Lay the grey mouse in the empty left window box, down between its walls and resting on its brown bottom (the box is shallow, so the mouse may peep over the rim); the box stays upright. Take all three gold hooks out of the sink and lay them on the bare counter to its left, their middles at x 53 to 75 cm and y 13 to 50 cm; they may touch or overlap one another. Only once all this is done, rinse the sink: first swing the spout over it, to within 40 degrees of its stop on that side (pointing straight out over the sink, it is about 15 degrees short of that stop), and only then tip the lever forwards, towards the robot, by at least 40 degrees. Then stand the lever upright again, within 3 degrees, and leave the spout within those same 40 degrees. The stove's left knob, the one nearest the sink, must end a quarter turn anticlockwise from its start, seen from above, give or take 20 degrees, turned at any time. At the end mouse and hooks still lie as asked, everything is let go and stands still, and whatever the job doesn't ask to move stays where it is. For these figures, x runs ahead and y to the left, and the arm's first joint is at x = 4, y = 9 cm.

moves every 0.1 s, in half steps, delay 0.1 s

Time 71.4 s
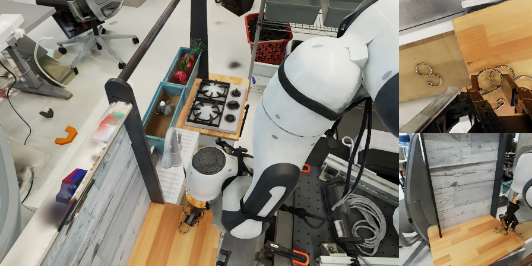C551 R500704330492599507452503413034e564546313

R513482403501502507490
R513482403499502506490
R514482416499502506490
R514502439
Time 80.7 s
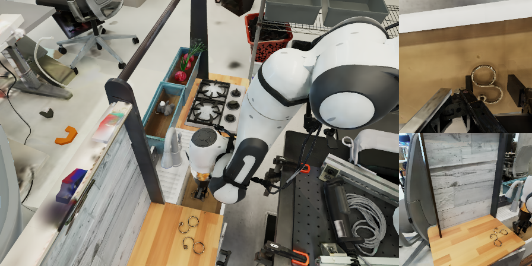C551 R506728362502600504466504406048e564568337

R499534508
R499532508
R498530507
R496526508
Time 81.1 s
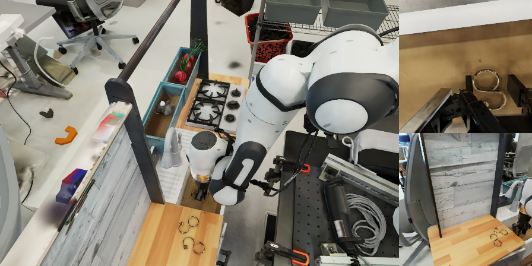C551 R506732362502600504466504406048e563572337

R495522507
R497518505
R498518504
R503516503
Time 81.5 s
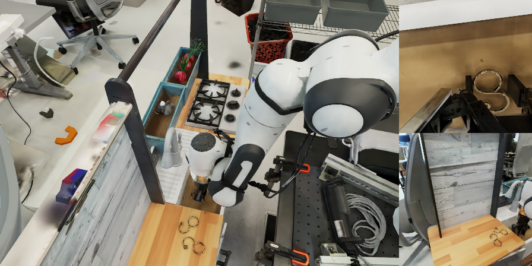C551 R505734363502600504466504406048e563574337

R504516502
R504516502
R504516502
R506516501500498500460
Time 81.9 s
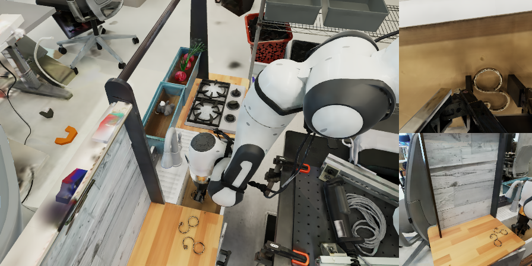C551 R505734363502600504466504406048e563575337

R507516502500498500460
R508516501500498500460
R513518503500498500465
R513518503500498500466
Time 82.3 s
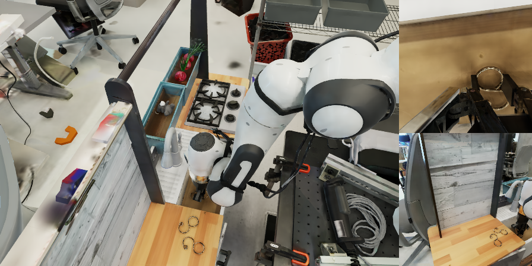C551 R504734363501600504466504406035e563574337

R511518501500498500466
R511518501
R513518503
R511518501
R513518503
R511500501
R511482501
R512460498
R512438498
R510412497
R513392494
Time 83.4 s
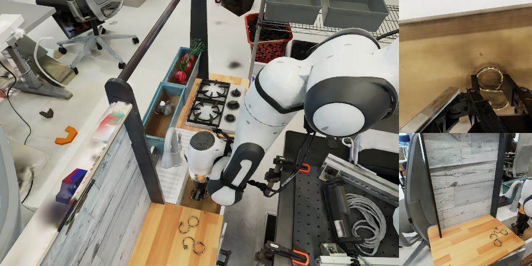C551 R504732363501600504466504406035e563574337

R516410492
R522434489
R524460488
R524476488
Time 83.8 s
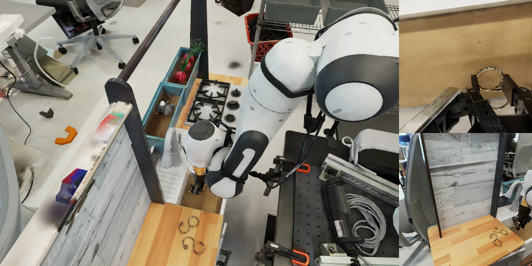C551 R503721364500600505466504406035e564564337

R519484489
R516484492
R511484494
R505484496
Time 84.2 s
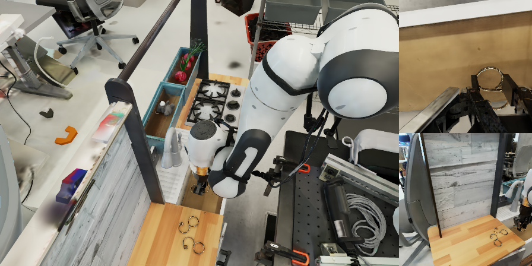C551 R505720363502600504466504406035e565562336

R500490497
R499496498
hold
R497504500
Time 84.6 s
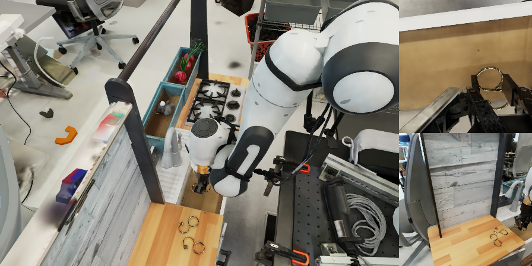C551 R506718362502600504467504406035e565560336

R497506500
R494504499
R494504499
R494504499
R496504501
R496504501
R497506503
R498506501
R498506501
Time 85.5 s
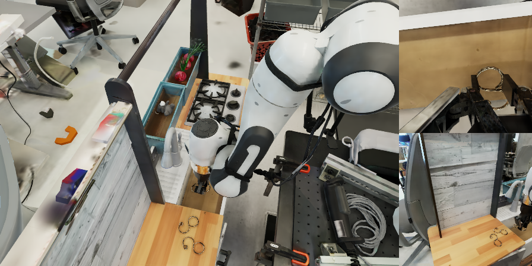C551 R506718362501600504467504406035e565560336

R498506501
R498504501
R497504503
R497502503
R497500503
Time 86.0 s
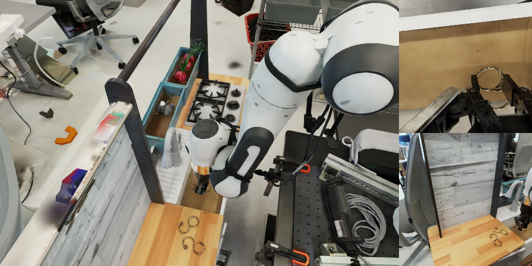C551 R506719362501600504467504406035e565560336

hold
hold
hold
hold
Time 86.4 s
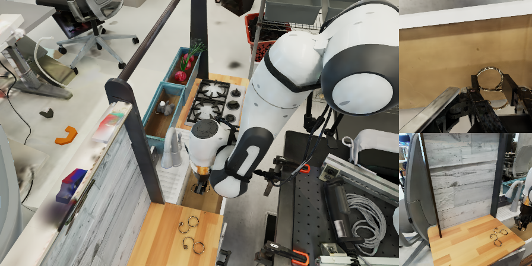C551 R505719362501600504467504406035e565560336

hold
R497482487
R493464472
R487436443500502503490
R482408416501502504490
R487404399
R493408391501502504490
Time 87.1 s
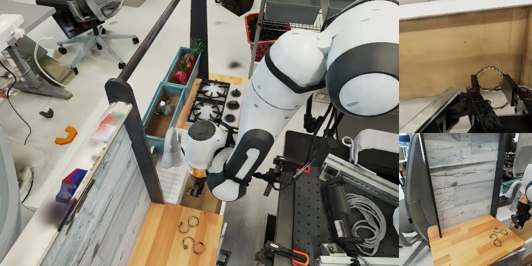C551 R501714356499600504468504405035e565557332

R500420396501504504490
R512444430
R513460434500504503490
R509470433501504504490
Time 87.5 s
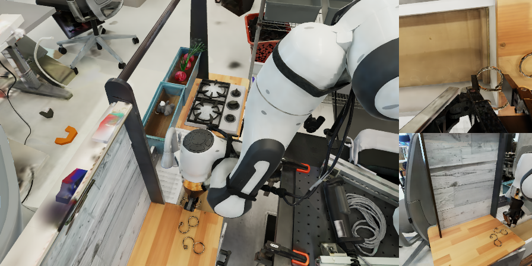C551 R497705341496600504468503405035e565549324

R503474419501504504490
R506478435
R502478428503504503490
R500478428502504506490
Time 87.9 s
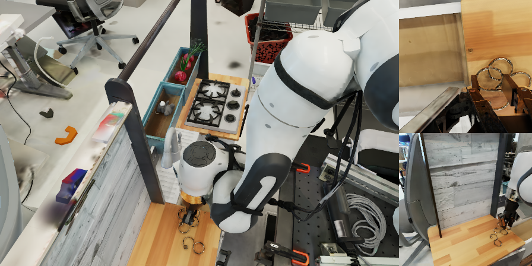C551 R496704331494600504468502405035e564547318

R496480417502504506490
R502480436
R502482433503504503490
R499482430501504504490
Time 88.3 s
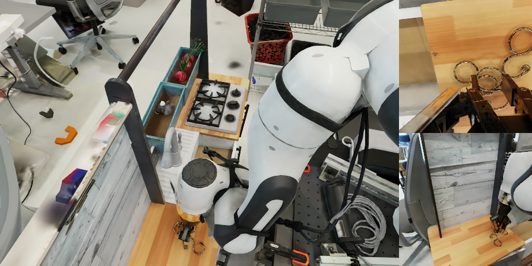C551 R493704320491600504468501405035e563547311

R496484420502504506490
R500484438501504504490
R499486433501504504490
R497490430502504506490
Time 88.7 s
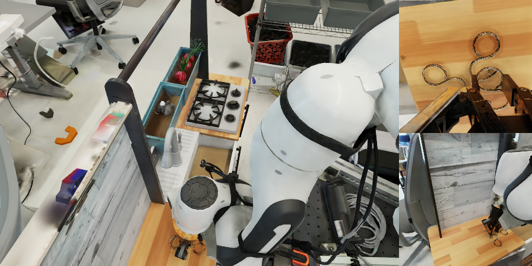C551 R491703309489599504468500405035e563547304

R495490429502504506490
R497512437502504506490
R498534450
R500546474
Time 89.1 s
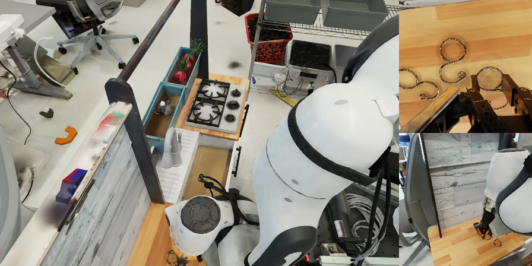C551 R490703298486599504468500405035e563548297

R496550493
R495536504
R494522505
R494508502
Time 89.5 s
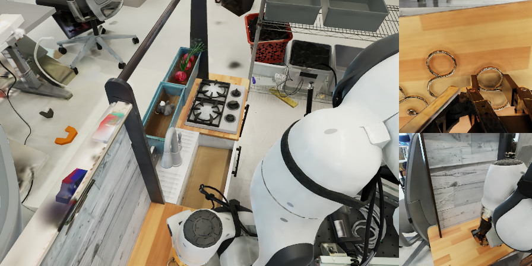C551 R490709296486599505468500405035e562552294

R496500498
R499500498500504500514
R502500499500504500514
R502486499500502500514
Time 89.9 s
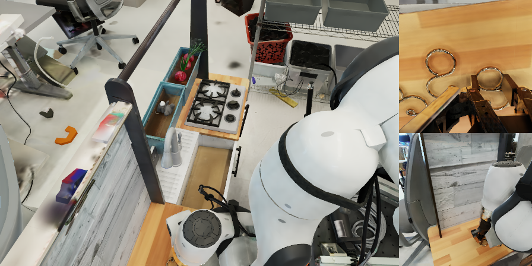C551 R489709296485599505467500406038e561553294

R504470499500502500507
R504446499
R509422498
R513430497
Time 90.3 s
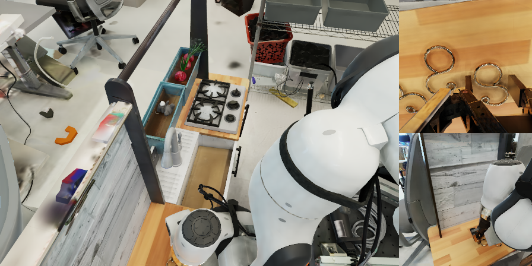C551 R488707296484599505466499406049e562552294

R522444498
R528464500502500493500
R530478501502500493500
R528484503502500493500
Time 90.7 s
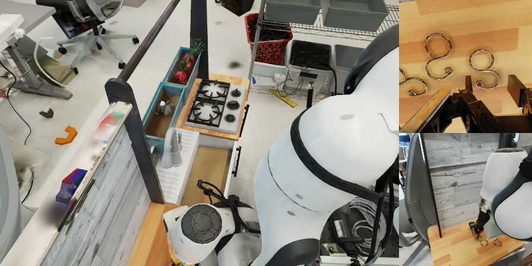C551 R487702295482598505466499406049e563548294

R525484502502500493500
R520484502
R513484500
R507490499
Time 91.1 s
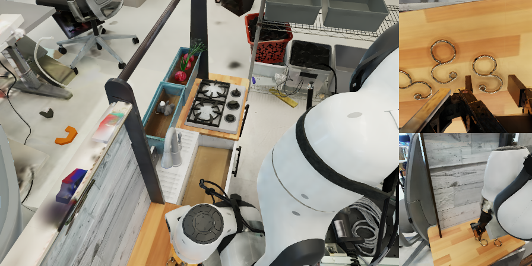C551 R489700296485599506466500406049e564546293

R503496500
hold
R498506501
R497506500
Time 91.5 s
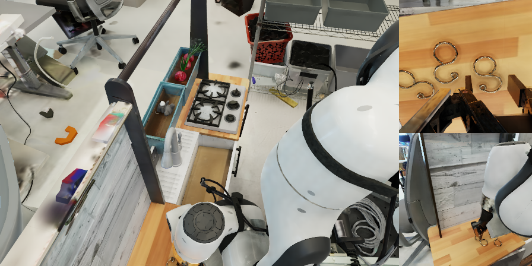C551 R491699296486599506466501406049e565544293

R496506501
R494504499
R494504499
R494504499
R494504499
R494504499
R494504499
R494504499
R496504501
R497504500
R497504500
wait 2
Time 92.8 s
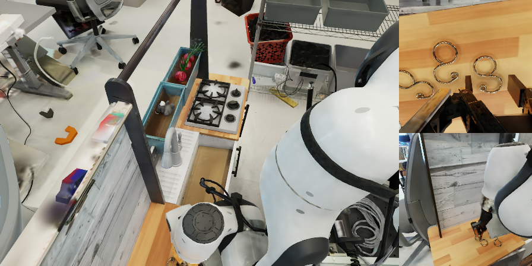C551 R490699296486599506466501406049e565545293

hold
hold
hold
R501484520498506501512
R502470537497512503512
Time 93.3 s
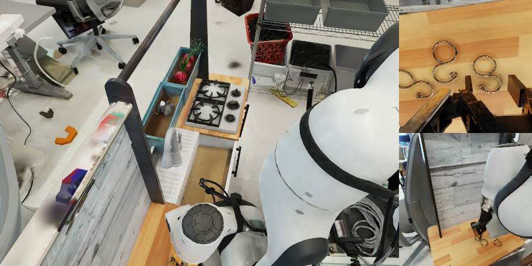C551 R490700296486599506466501406050e565545294

R503442570494520505509
R507416596492528506500
R514396613489534509500
R520382618488538507500
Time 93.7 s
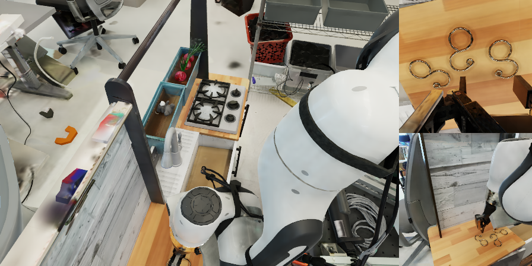C551 R488695306484598507458500409061e566542298

R526380613486538509500
R530380605485538507500
R533382600485538507500
R535384598485538504500
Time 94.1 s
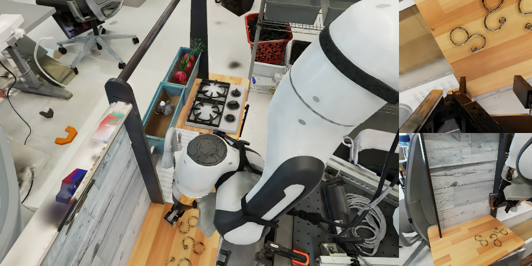C551 R487680326480598507442494419061e572532308

R534386597485538504500
R534388597485536504500
R525392599485538507500
R519398601484540508500
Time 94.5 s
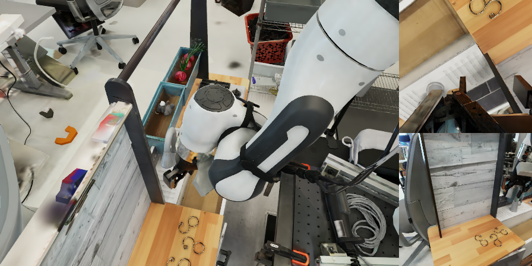C551 R488665344477597508428489432061e580523316

R503422591484540508500
R487444578485540507500
R473462564485536507500
R458484559485534507500
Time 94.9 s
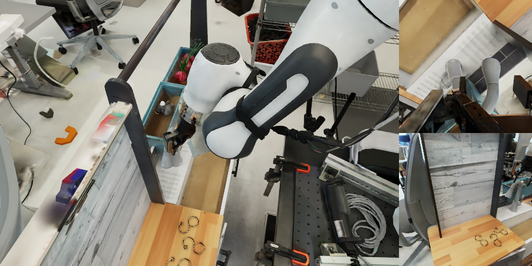C551 R488654361474596509417482448061e585519320

R449502561487534506500
R451514554488528505500
R455540543490522503500
R457562530491516502500
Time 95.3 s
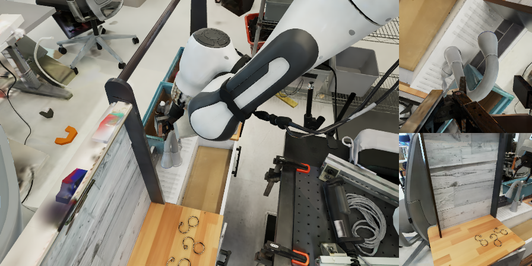C551 R482652370472596509411478461061e583522323

R463570518491510502500
R468572511493506501500
R474550506494504502500
R478528502495504504500
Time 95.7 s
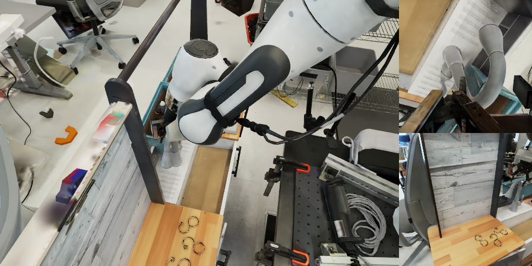C551 R478661373474596509409478465061e577529325

R493508498498490504500
R507498496503476503500
R519496497507462502500
R530496499510454500500
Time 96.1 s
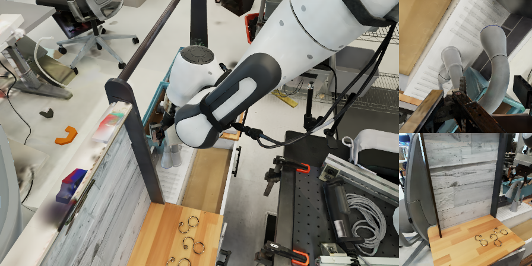C551 R477664373474596509411479461061e575532326

R540494501513448500500
R544490500513446500500
R545486501512446498500
R549484503512446498500
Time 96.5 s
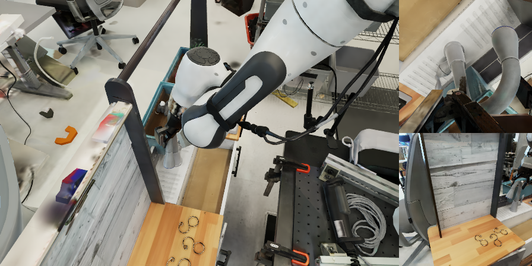C551 R480666374473596508422483440061e577531330

R548482507513446497500
R547482510514446498500
R544484513514446498484
R543484514513446500484
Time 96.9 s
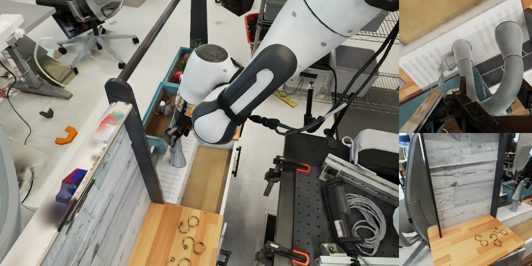C551 R485665376473596508439490421059e580530333

R535484508510462500487
R532484510508464501500
R526484507508466501500
R524484506508464501500
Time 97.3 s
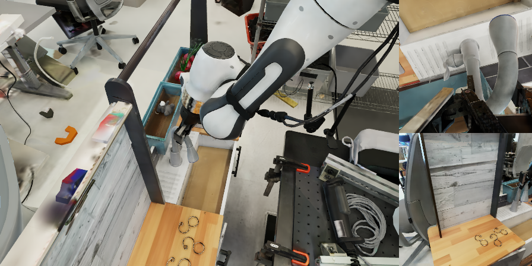C551 R488666379473596508455495411044e582529337

R523484509508464501500
R525484511508464501500
R523484512508466501500
R520484509507472499500
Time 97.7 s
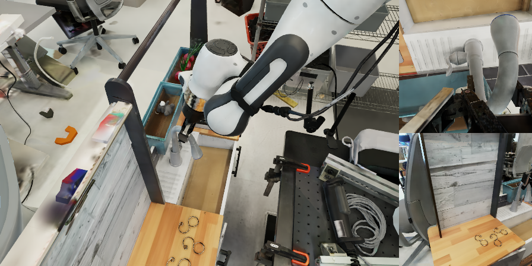C551 R489666380473596507468498405044e584529339

R515484503506480501500
R513484497503486500500
R512484493501490502500
R511484491500492503500
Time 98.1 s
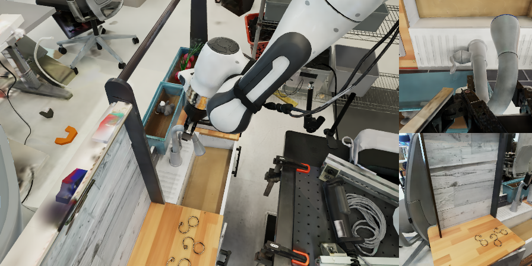C551 R491666382473596508477502403044e585529341

R512484493500494503500
R511484494
R509486498
R505492496
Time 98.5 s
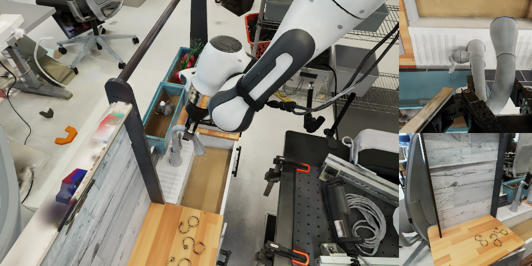C551 R491664382472596507480501402044e586527341

R500498497
hold
R497504500
R496504501
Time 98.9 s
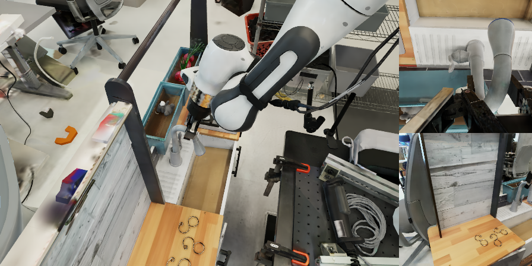C551 R492663381472596507480502402044e588526341

R496502501
R496502501
R496502501
R496502501
R496502501
R496502501
R496502501
R496502501
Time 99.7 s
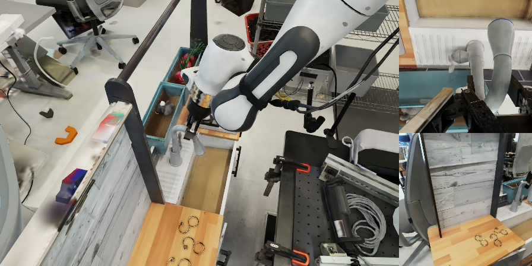C551 R492663381472596507480501402044e587526341

R496502501
R496502501
R496502501
R497504500
R497504500
R497504500
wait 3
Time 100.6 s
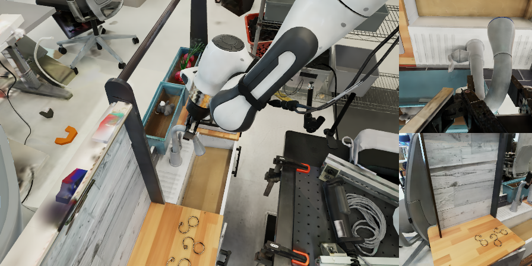C551 R492663381472596507480501402044e587527341

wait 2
R509478498503496500500
R515456493504492499500
R522432492508484501500
R532412492513478500500
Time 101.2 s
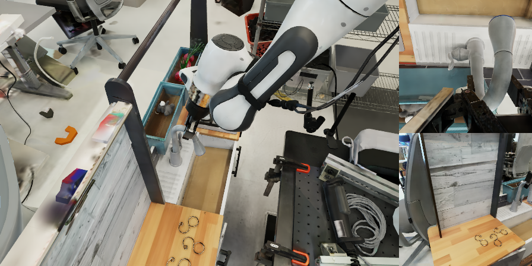C551 R491662382471595507482502402044e588526341

R540424501518468500500
R546444511521460501500
R547468526524456501500
R543486537527452501500
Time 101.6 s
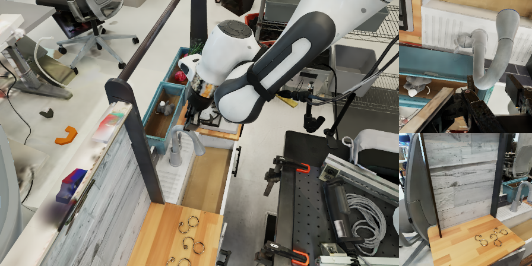C551 R492653383468594511497510401044e592521338

R539496541528452503490
R533498540527450504490
R527502535527450504493
R521506535527450504500
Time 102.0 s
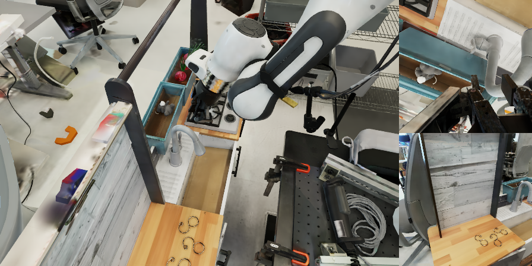C551 R496652390464592516520524405034e595521342

R516512531527450504500
R510518528525450505500
R505524522525450505500
R501530520525450505500
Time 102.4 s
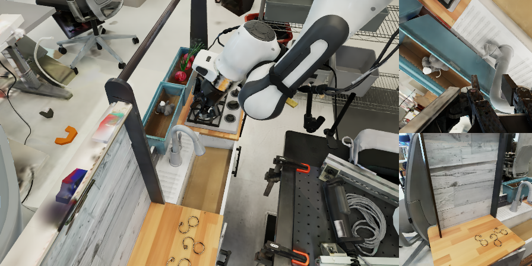C551 R498653396459589518538535415034e597522346

R493540514525450505500
R485546510525450505500
R477558506525450505500
R473566505526450507500
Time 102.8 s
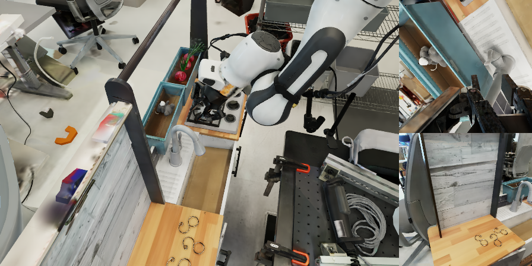C551 R498659398453586519557546431034e596527352

R468574503526450507500
R466576500526450507500
R469556497518464506500
R466548497515472506500
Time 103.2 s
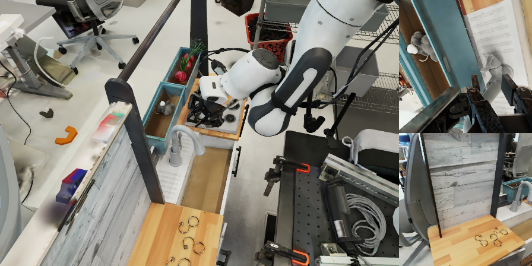C551 R495670398447583517571555455034e592538358

R467540498512478505500
R467534498511480504500
R471532496508482504500
R476524496505486503500
